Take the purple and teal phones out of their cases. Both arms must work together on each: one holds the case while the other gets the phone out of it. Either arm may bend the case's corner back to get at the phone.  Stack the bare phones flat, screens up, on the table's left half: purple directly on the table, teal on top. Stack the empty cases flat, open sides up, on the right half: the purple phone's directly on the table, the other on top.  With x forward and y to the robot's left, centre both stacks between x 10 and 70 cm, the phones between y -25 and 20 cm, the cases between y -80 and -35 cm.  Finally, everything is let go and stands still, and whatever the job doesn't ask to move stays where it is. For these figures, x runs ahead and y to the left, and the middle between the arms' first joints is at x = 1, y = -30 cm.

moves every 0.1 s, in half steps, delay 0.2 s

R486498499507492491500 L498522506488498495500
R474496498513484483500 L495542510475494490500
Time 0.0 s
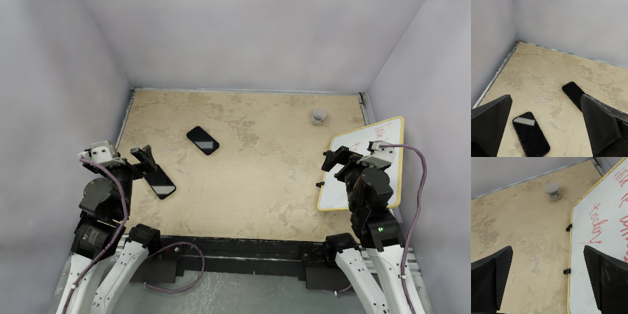C561 R581661342520521596594522476087 L425646340486502599597483515088

R458494499520474473500 L493566515461492485500
R456480499529472468500 L497576518455494482500
R458468501535472465500 L499570514456496478500
R458462501537472465500 L503564510458496475500
R458460501539472465500 L507558511458496475500
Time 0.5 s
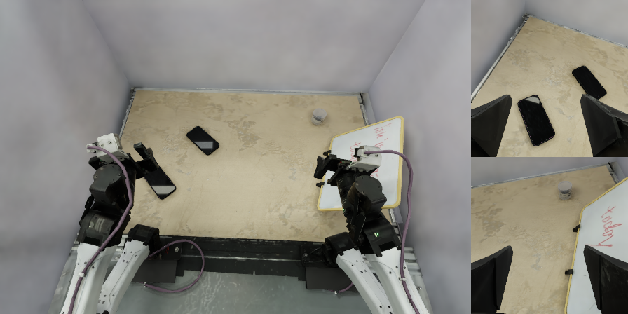C561 R574664341507516599599512491087 L422658343478523595595484526088

R456460501539472465500 L507558513458496475500
R454460500539470465500 L505560512458496475500
R450460498539466465500 L503560512460494475500
R446458498539464465500 L505556512462494475500
R440460495539462465500 L507552517462494475500
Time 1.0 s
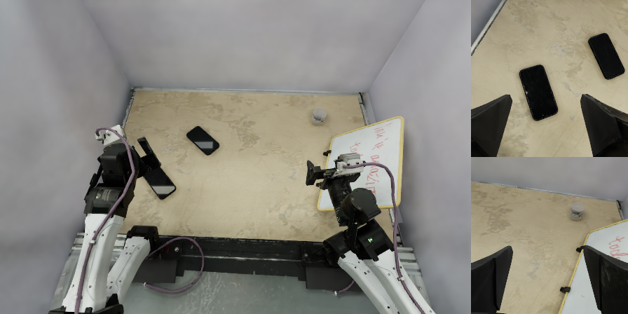C561 R566664341490501599599491510087 L420674346477555580591483538088

R436462493539460465500 L505550518462492475500
R435462491539458465500 L503550518462490477500
R437462489541458465500 L501552518462490477500
R435462489541458467500 L501550518464490477500
R437466489543460467500 L498550520464490477500
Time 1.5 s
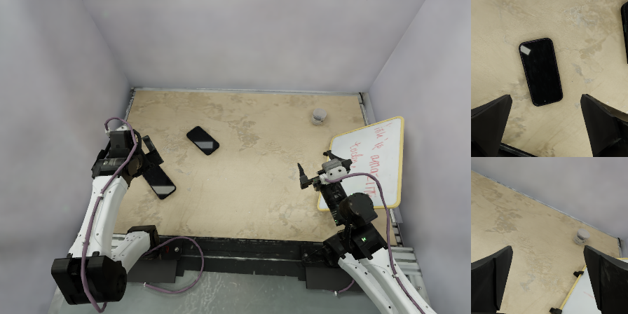C561 R556662341465489593589465529087 L419693349482583553585486550088

R437470491543462469500 L500552520462490479500
R441468489546462472500 L500552520462490479500
R445466488550464474500 L500552520462490479500
R447462486554464476500 L501554516464490479500
R445458484556462476500 L501554514465490481500
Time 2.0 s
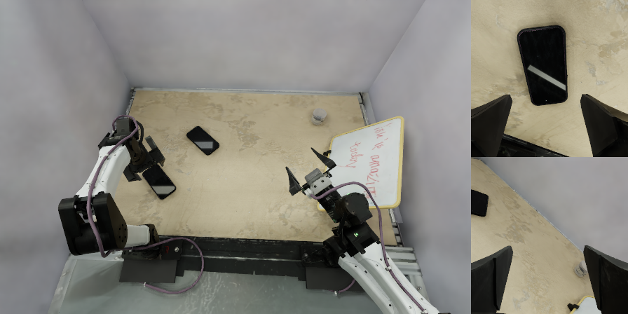C561 R545662340442483580572444540087 L418707353490596525580493559088

R447456482556462478500 L503542508475492486500
R447454480558462478500 L506530506485494489500
R448454476558462480500 L506508504494496494500
R448456474560462481500 L503494508
R450456474560462481500 L503488510
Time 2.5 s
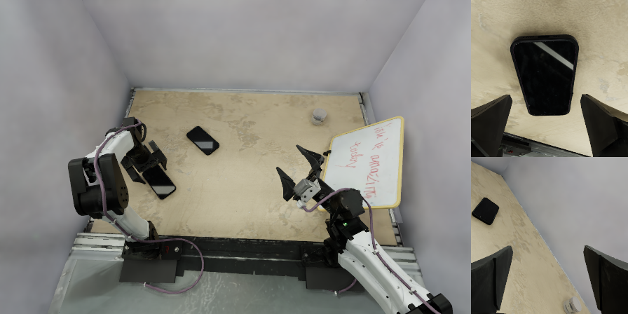C561 R535661340423478560553425540087 L417718353496600507577499564088

R452458472560464481500 L503488510
R452458472560464479500 L503488510
R454452472560464481500 L503488510
R456444474562464483500 L501490508
R460442479559468485500 L502494502
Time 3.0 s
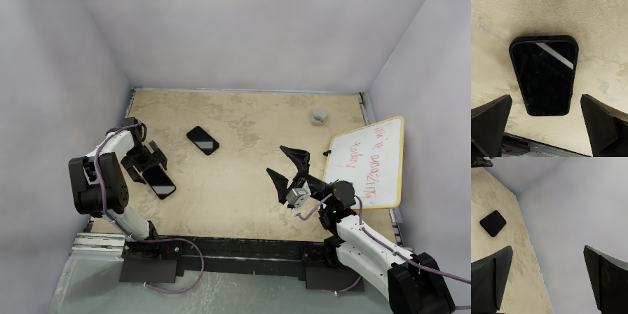C561 R526663339409480536533411533087 L417718354497600508577498564088

R467448481551474488500 L502498496
R473456482543478489500 L500500494
R477462486537482491500 L500500494
R477470490533484493500
R478474494529486492500
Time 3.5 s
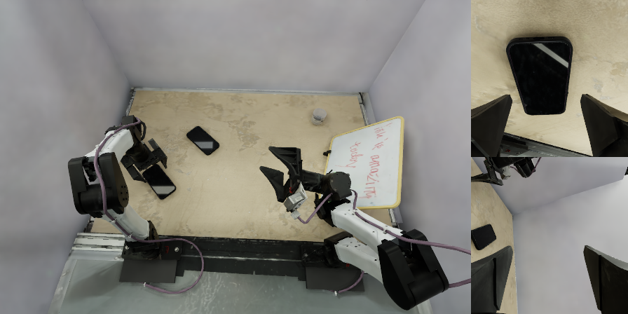C561 R520659336403482515520403515087 L418717355498600508576497564088

R480478496527486492500
R480474494525486492500
R484480497518490495500
R488486499510494497500
R492490499504496498500
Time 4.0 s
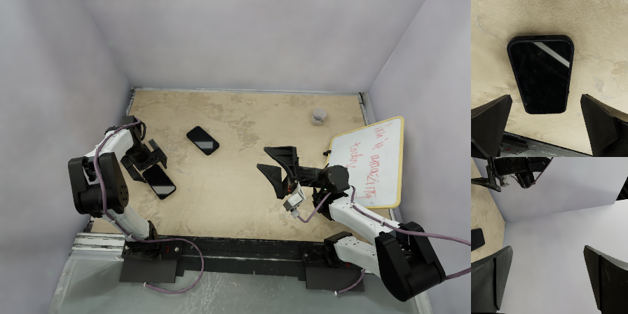C561 R517657336401485506515401503087 L418717355498600508576497564088

R494488500
R494488500
R494486502
R496488502
R496492500
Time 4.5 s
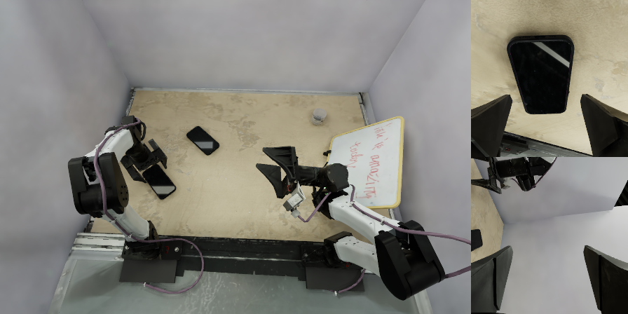C561 R517656336401486504514401502087 L418717355498600508576497564088

R496498498
hold
hold
hold
hold
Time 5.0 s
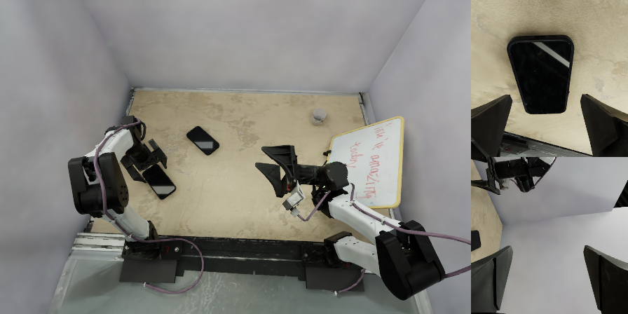C561 R516656336401486503514401502087 L418717355498600508576497564088

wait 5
L498516496494498500500
L496530494490496497500
L495536492486496497500
L496538494488496497500
L498532498492498499500
L500526504
L500526502496498500500
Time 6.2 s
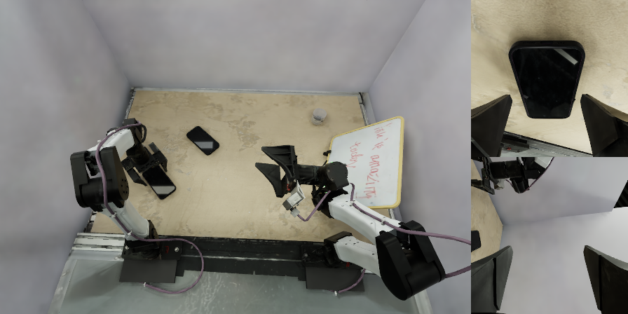C561 R516656336401486503514401502087 L417722353499600501576500566088

L500524502
L502524498494498500500
L502524498
L502522498494500500500
L500518500
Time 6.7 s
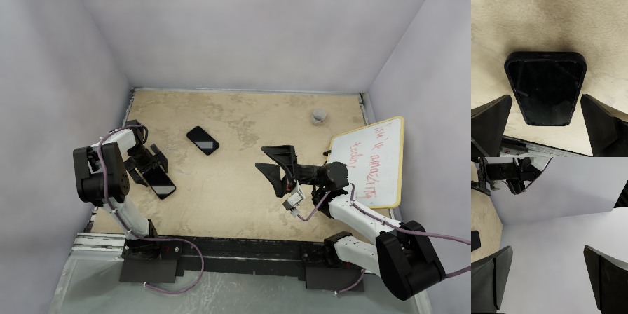C561 R516656336401486503514401502087 L417725354499600499575501566088

L500512498
L500506500
L500506500
L502506500
L502506500
L502506500
L500506500
L500506500
L500506500
L500506500
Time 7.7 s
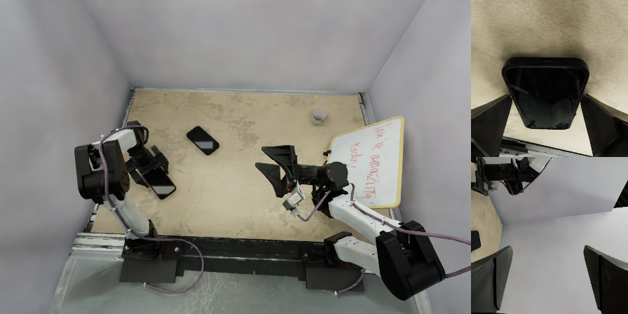C561 R516656336401486503514401502087 L417726353500600497575502566088

L498506500
L498506500
L498506500500500502460
L498506500500500502460
L496504498500500504460
L496504496498500504460
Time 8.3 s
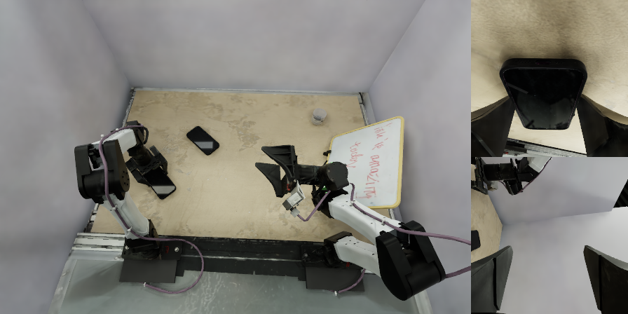C561 R516656336401486503514401502087 L417727354501600498575501566076

L496504496500500504460
L496504496500500504460
L498474496500500502490
L502444496
L504432496500502500490
L522408500505506492490
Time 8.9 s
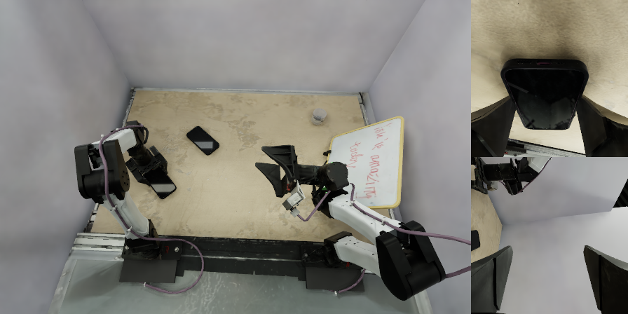C561 R516656336401486503514401501087 L417727354501600497575501566075

L544390503509510483490
L554388502512512479490
L572390502514518469490
L588396499513522461490
L593404495513522459490
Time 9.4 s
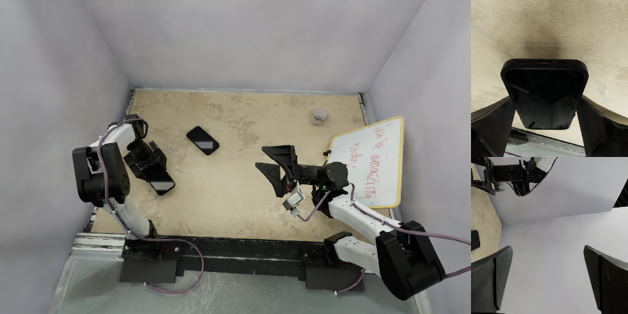C561 R516656336401486503514401501087 L419718355500600498577501564075

L601402496513524457490
L602396498518526453490
L596396500518524455490
L600394498520526453490
L603392496520526451490
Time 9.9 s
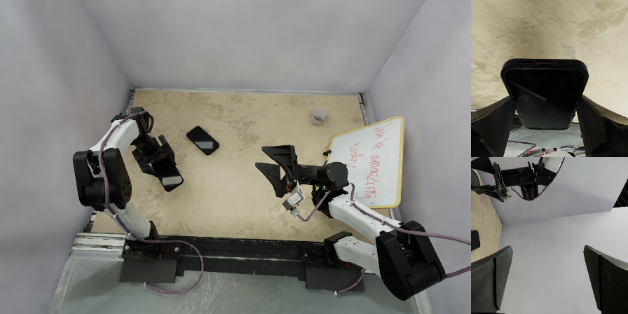C561 R516656336401486503514401501087 L433708357518598502582484554075

L601394494518526451490
L603388494520526449490
L605386494520526449490
L601386492520526451490
L603382492520526447490
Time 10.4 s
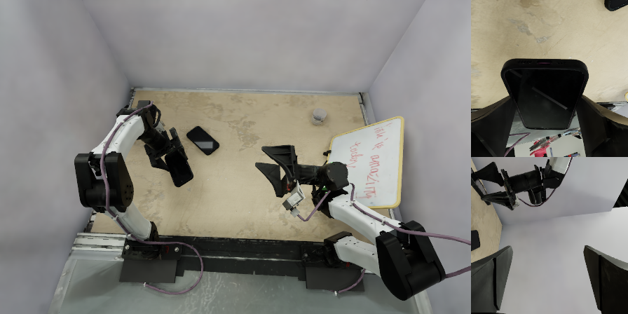C561 R516656336401486503514401501087 L446700358535594504584467543075

L605378490520528445490
L599382490520526447490
L601380488520528447490
L603378486518528445490
L597380488518526445490
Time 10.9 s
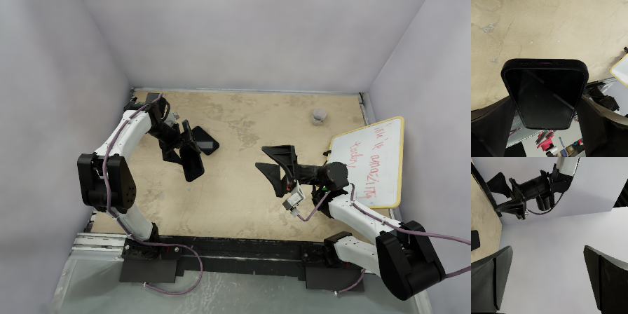C561 R516656336401486503514401501087 L460690360551586505581450530075

R476506504 L599380488517528443490
R453512506 L601380488517528443490
R441518509 L597384490516528445490
R438520519 L595386491514526445490
R444518524498508498500 L587392489512524447490
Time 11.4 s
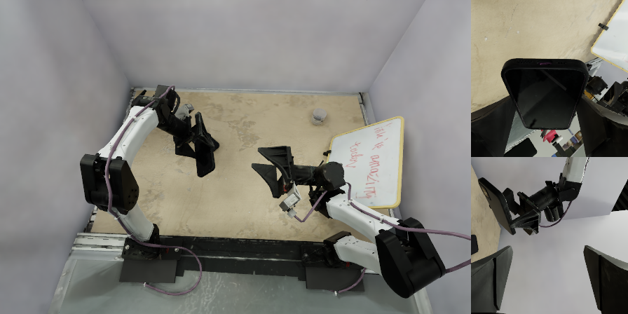C561 R512655334401485501515401501087 L473681360564576504575436517075

R450512522498508498500 L579396490510522449490
R460512521498508498500 L567402487510520453490
R466510519498506498500 L557406486509518457490
R471506516498506498500 L547410486509516461490
R473504512 L541414485507516464490
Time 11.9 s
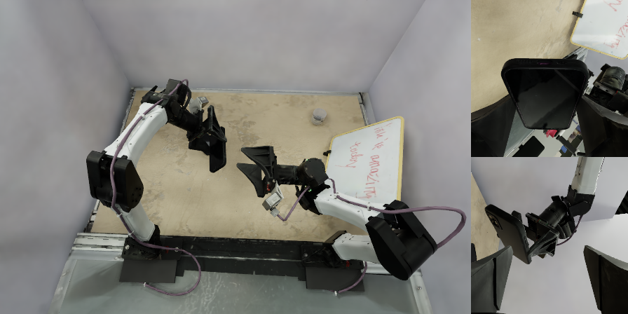C561 R501657336401485502515401501087 L485674361576565501565425506075

R477502510 L537416485507516464490
R479504510 L535420483507516466490
R485510511496502496500 L530424480505514468490
R485510509496502496500 L526426480504514470490
R483508507496500496500 L524426480504512470490
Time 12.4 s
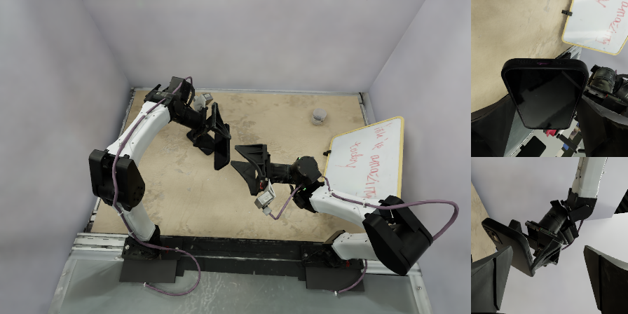C561 R497655337401484503516401500087 L488672362578562500562422504075

R484506505 L522428482504512472490
R488508505 L520428479504512472490
R492510505 L520428479504512472490
R494510504 L520434477504512474490
R494510504 L516446477502510478490
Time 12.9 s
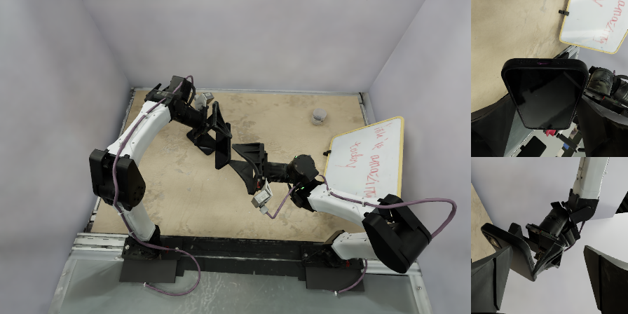C561 R495655337401484504516401500087 L489669363580560500560420502075

R494510504 L510458479501508482490
R496510504 L505466482501506486490
R498508502 L503472486503504488490
R500504500 L501480492503502492490
L500490496
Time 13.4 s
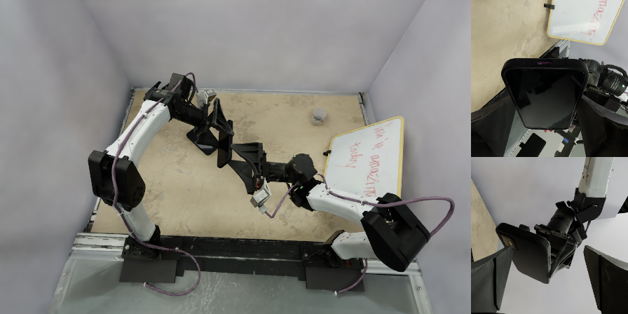C561 R495656338401486504514401501087 L491664360585553497553415500075

hold
L498510504
L498512504
L498512504
L498512504
L498512502
L498512502
L498510502
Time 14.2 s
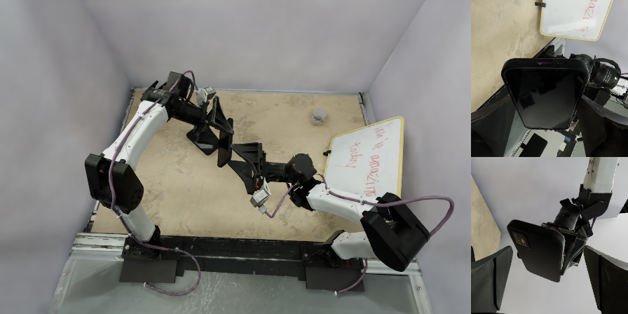C561 R495656338401486504514401501087 L491662359586550497550414498075

L498510502
L498510502
L498510502
L500508502
L500506502
L500504502
L500504502
L508510501500500506490
L516514499499500510490
L522518500501498514490
L526518498501498514490
L522514502503498512490
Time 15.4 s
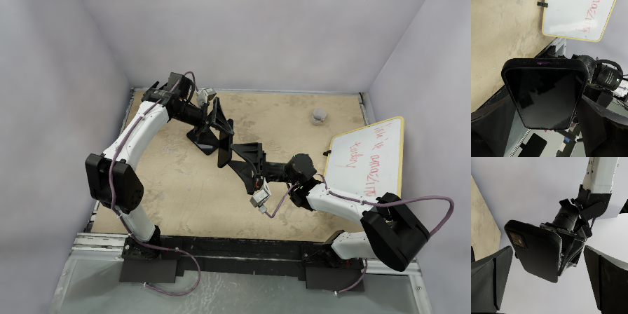C561 R495656338401486504514401501087 L492663359585553497553415499075

L519510508503496510490
L519508510505496508490
L521508510505496508490
L525508510507496509490
L529506508508498507490
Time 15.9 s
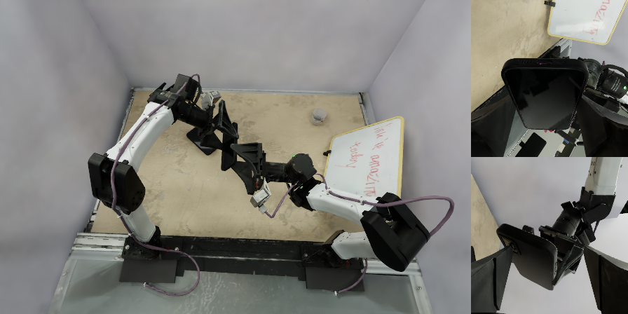C561 R495657338401487504513401502087 L494665358582558497558418501075

R500494498 L527502508508498505490
R500494498 L519500510508498503490
R500496498 L513498509
L511496509
L511498509506500500490
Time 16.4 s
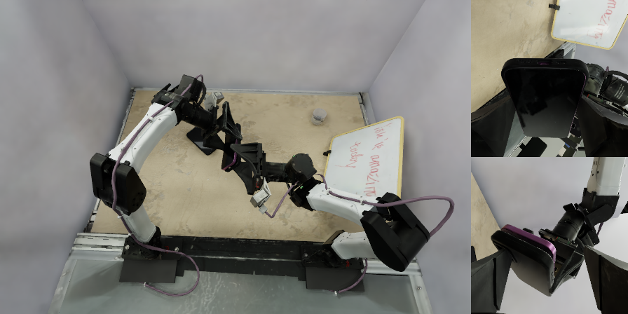C561 R495656338401487504514401502087 L497666358580560499560420501075

L511498509506500498490
L509496509506500498490
L505498508
L502498506
L502498506
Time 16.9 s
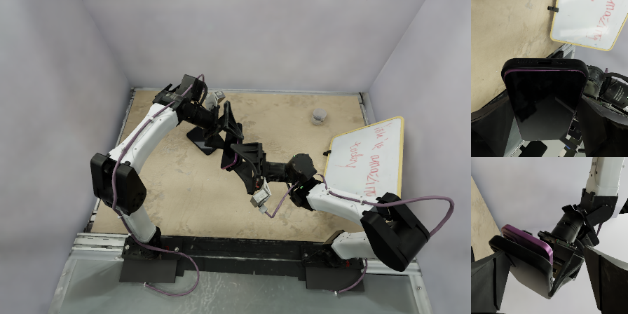C561 R495656338401486503514401501087 L498666358580560500560420500075

L502498504
L502498504
L502498504
L500498504
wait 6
R514512499
R528522498
R542532499
R552538502
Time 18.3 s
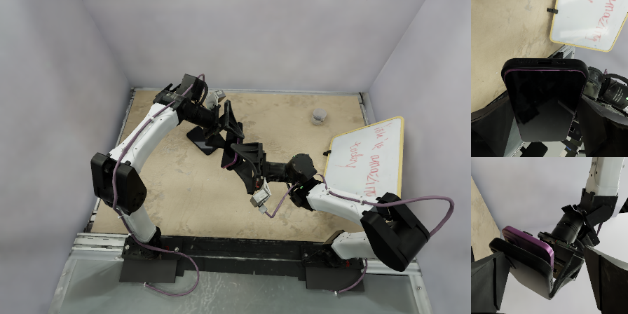C561 R495656338401486504514401501087 L498666359580560500560420499075

R538532499488506501500 L490506499496494506490
R519528489476512504500 L482514503493484511490
R505526484461518505500 L473524506489474515490
R499524486453524506500 L465528507486466519490
R504532498447530506500 L460532503482462521490
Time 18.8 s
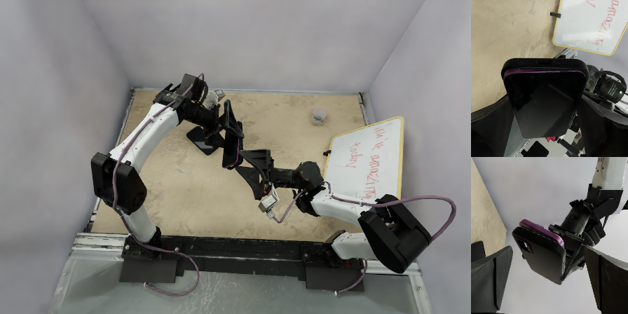C561 R500662334401485505515401506087 L498667361578563504563422501075

R509546509442536503500 L456528501484460523490
R513558517436538501500 L452522502486458521490
R517560519436538501500 L452520500486458521490
R520558524436538501500 L452524500486458521490
R522560526436538501500 L452526502484458521490
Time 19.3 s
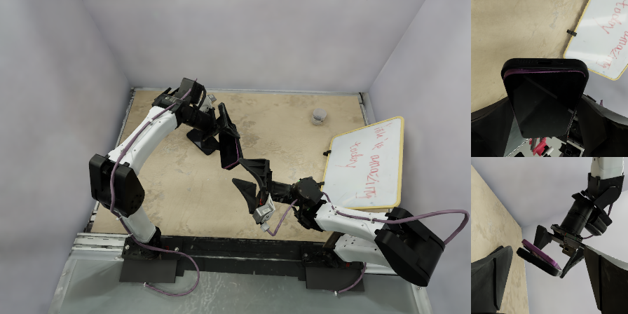C561 R499663328404482521523407528087 L492674363567573514570432519075

R515560533436538501500 L452530502484456523490
R509558541436536499500 L450530500484456523490
R500554550436536499500 L448530498484456523490
R490538555438536501500 L446530496484456523490
R481522559441534505500 L444530494482456525490
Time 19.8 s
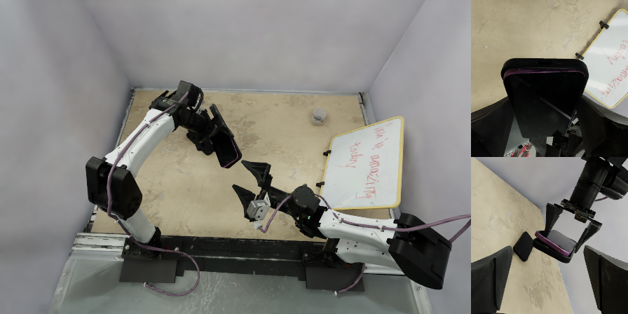C561 R500670330409490541532421552087 L486678366554581522572442538075

R479522557441534505500 L444532494482454525490
R482528555442534503500 L442532491482454525490
R482528551442532503500 L442536491482454525490
R482528551442532503495 L443536489480456527490
R482530553442532503495 L443538489480456527490
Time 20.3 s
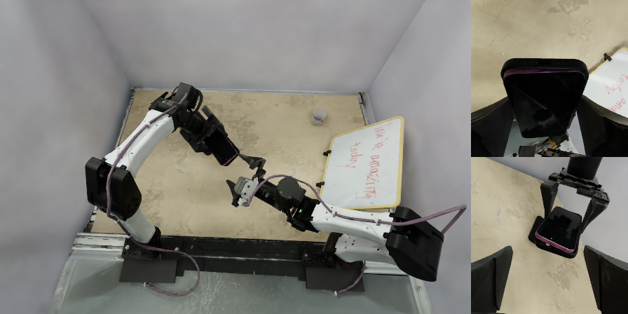C561 R496671337417500555544439566087 L481682369539588528568452555075

R471534560444530504500 L449534488482462523490
R465538563448528502500 L457532487484468519490
R476536554460524501500 L465526487487476515490
R482534549470520500500 L471524484487484511490
R486526545478516500500 L475522482487488509490
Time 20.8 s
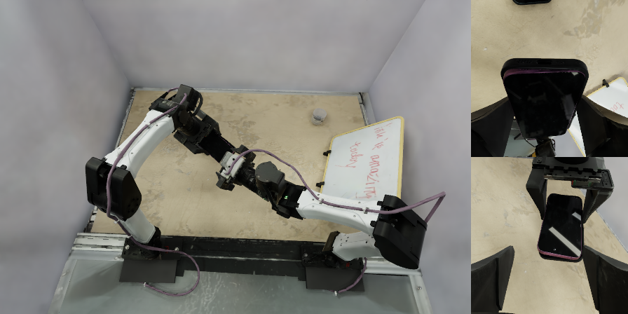C561 R488673345424515564555461574083 L476685370525592529561461569075

R482516549484514501500 L479520482489490507490
R484512549488514499500 L479520482489492507490
R491510543490512499500 L479520482489492507490
R497508538492512499500 L481520482489494507490
R499506538494510500500 L485518485492496505490
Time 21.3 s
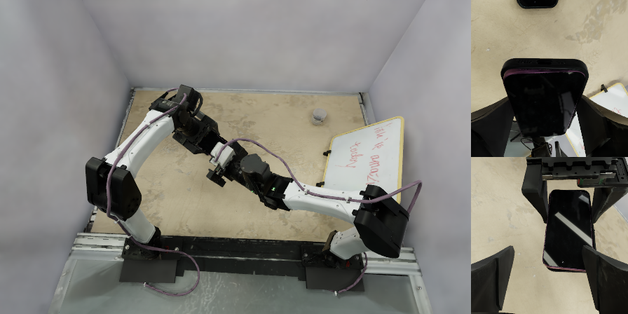C561 R482677350427522565558470575083 L474686369522593529559464572075

R497506538494510500500 L491510489496498504490
R495506538496510500500 L496504494
R495508538496508498500
R499506534496508498500 L502496500
R501504532498508500500 L502494500
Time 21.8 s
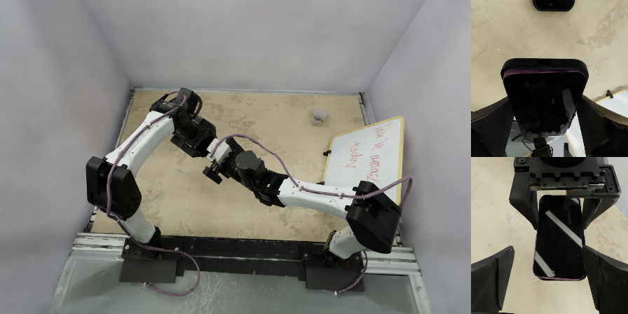C561 R480678352428523565559471575083 L472688367519595525558469575075

R506502529498508500500 L502494500
R506502527498508500500 L502494500
R506502527498508500500 L502494502
R506502527498508500500 L502494502
R506502523498506500500 L502494502
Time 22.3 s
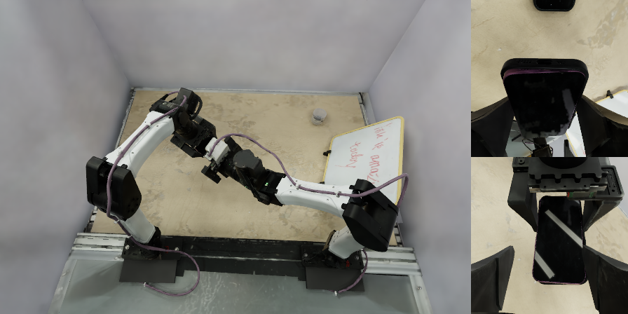C561 R480678353428523566559471575083 L472688367519595525558469575075

R507500515 L502494502
R504500504 L500496502
L500496502
L500496502
L502496502
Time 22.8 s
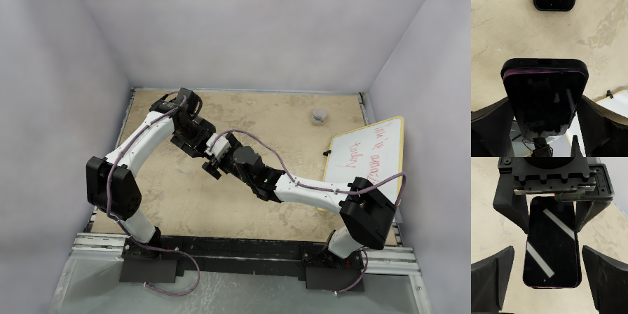C561 R481678356430524568562472573083 L472688367519595525558469575075

L502496502
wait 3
R504506500498502498500
R506512498496502496500
R508516499494504494500
R508518499494504494500
R510518499494504494500
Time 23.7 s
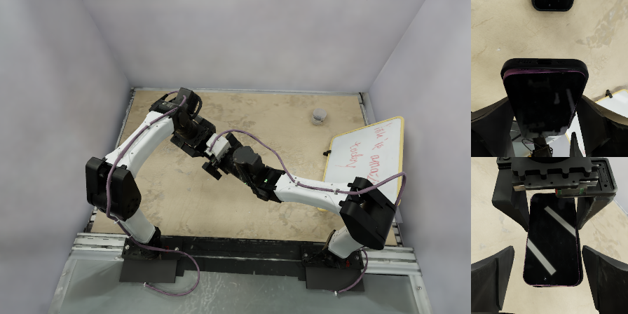C561 R481679356431526568562472573083 L472688368519595526558468575075

R510518499494502494500
R508518497494502494500
R508518497494502494500
R504512496496502496500
R504508498
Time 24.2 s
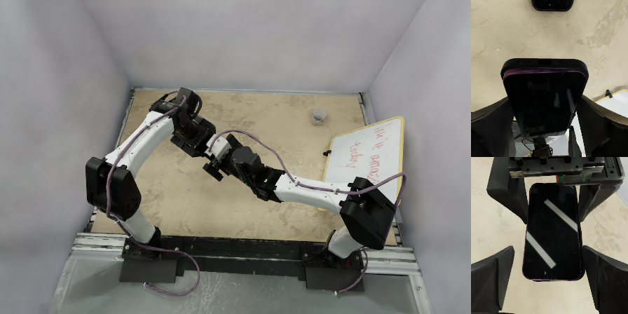C561 R483682356433530568562472573083 L472688368519595526558468575075

R504506500
R504506500
R504506500
R504506500
R504506500
R504506500
R502506498
R504506500
R504506500
R504506500
R502506498
R504510496498500496500
R504512496496500496500
R504512498
R502510496
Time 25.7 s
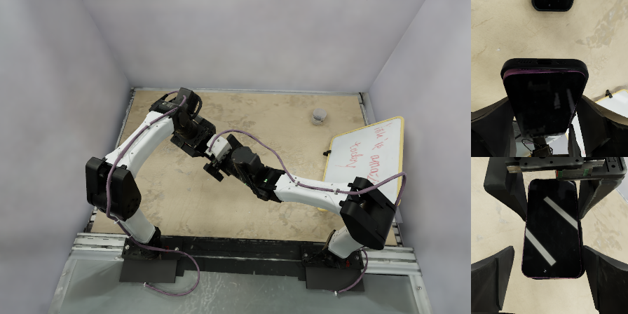C561 R483682356434531569562472573083 L472688368519595526558468575075

R502508496
R500508496
R500508496
R500506496
R500506496
R500506496
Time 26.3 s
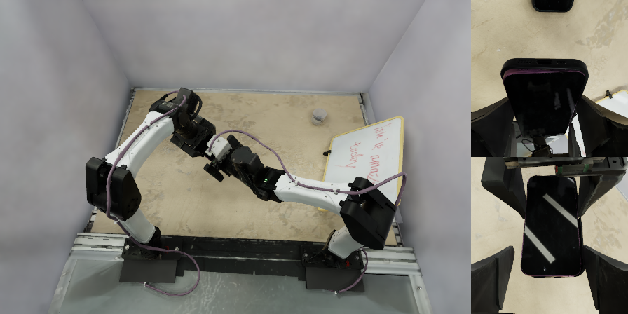C561 R484683356435532569562471573083 L472688368519595526558468575075

R498504496
R498502496
hold
hold
hold
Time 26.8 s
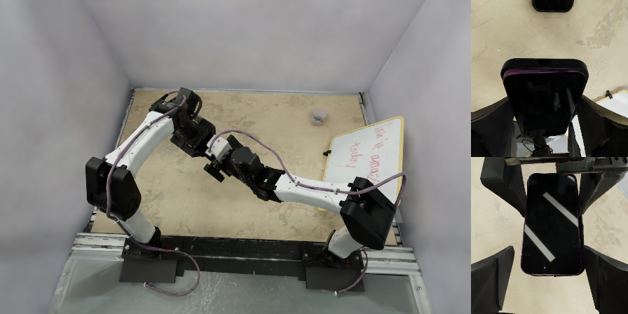C561 R484683355435533569562471573083 L472688368518595526558468575075

hold
hold
hold
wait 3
R500498502502500500460
R498498502502500500460
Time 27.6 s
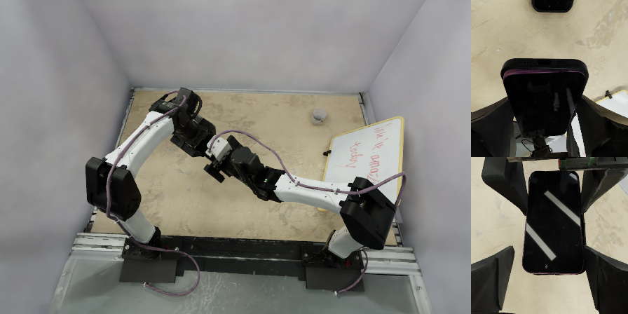C561 R484684355435534568562472573083 L472688368519595526558468575075

R496498498500498500460
R496498498500498500460 L502498502
R498498498502498500460 L502498502
R498498500502500500460 L502498502
R502492498500500498490
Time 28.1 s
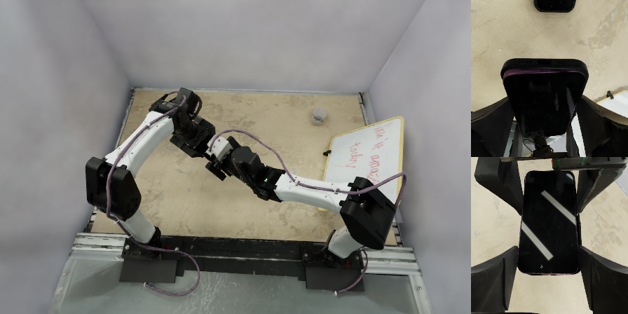C561 R484684356436534569563472573072 L472688367518595526558469575075

R506486496498500498490 L504498502
R513480491
R519476485
R522474482
R522474482498500498490 L498500506
R517478485 L494502506
R515480483 L492504505
R516480481 L492506505502498506490
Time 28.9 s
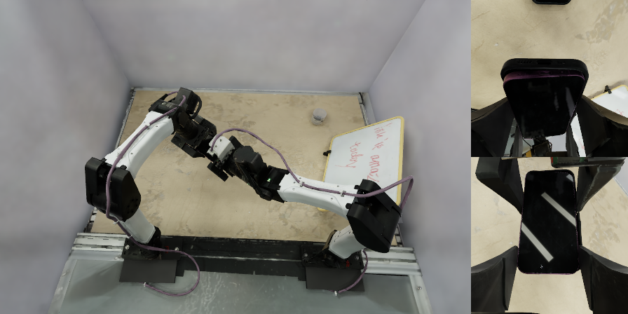C561 R486682354436536568562471573072 L473687367522594525558467575075

R518478479 L492506505502498506490
R516478479 L490506503500498506490
R509480483 L492506501
R505480486 L494506498
R503482488 L498504496
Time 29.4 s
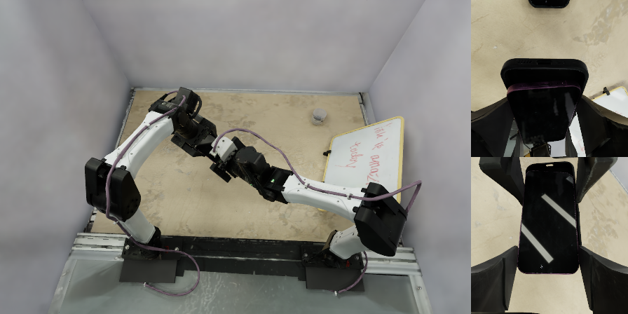C561 R489682353437537568562471573072 L473687368520594527557466575075

R501480488 L502504494
R501478490 L504504494
R499478492 L504504494
R496480494504500506490 L502506494
R494484498 L502506494
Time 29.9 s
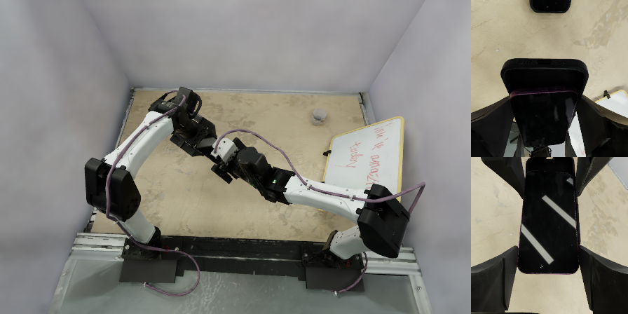C561 R490681352437538568562471573072 L472687368519594528557467575075

R494488500 L502508494
R494488502 L502506496
R494488504 L502506498
R494488504 L502506498
R494488504 L504506498
R494488504 L502506498
R496490504 L502504498
